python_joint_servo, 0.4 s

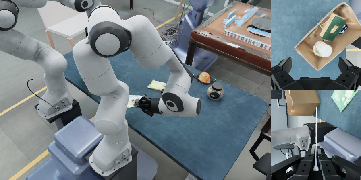R joints -56 -15 19 -166 37 92 -120, 183 -218 184, -19 87 -45, 8 -45 -89, 3. L joints 1 -40 -1 -153 -1 113 45, 333 248 315, 0 0 -100, -100 0 0, 85. Camera -364 -707 998, 53 49 -69, 68 -73 0
right.servo_j([-0.982, -0.259, 0.324, -2.900, 0.644, 1.604, -2.096])
right.gripper.move(0.003)
left.servo_j([0.010, -0.706, -0.014, -2.674, -0.010, 1.974, 0.789])
left.gripper.move(0.085)

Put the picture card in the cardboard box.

right.servo_j([-0.849, -0.347, 0.393, -2.901, 0.782, 1.534, -2.023])
right.gripper.move(0.000)
